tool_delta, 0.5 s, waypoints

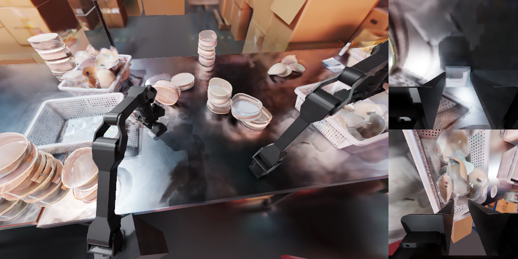R 683 433 494, 47 87 14, 87 -48 12, 27. L -210 636 489, 2 100 2, 73 -1 -69, 45. Camera 667, 0 79 61, 100 0 0

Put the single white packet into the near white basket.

R500500500500500500499 L501500479500500500495
